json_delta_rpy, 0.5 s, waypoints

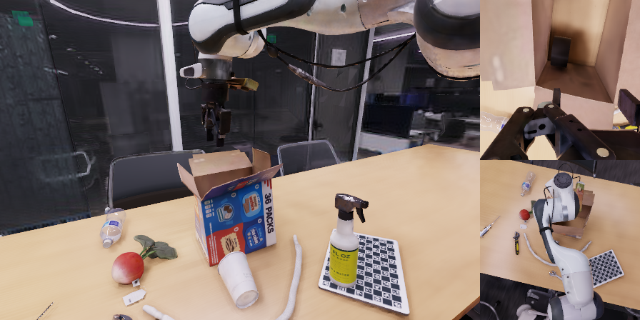R 705 244 363, 6 2 -100, -99 -13 -7, 66. Camera 70 440 512, 88 -38 -30, -40 -92 -2

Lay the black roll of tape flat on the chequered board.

{"arm": {"position": {"x": 22.2, "y": 8.8, "z": -202.4}, "rotation": {"roll": 6.7, "pitch": -6.9, "yaw": 2.2}, "grip": 0.47}}
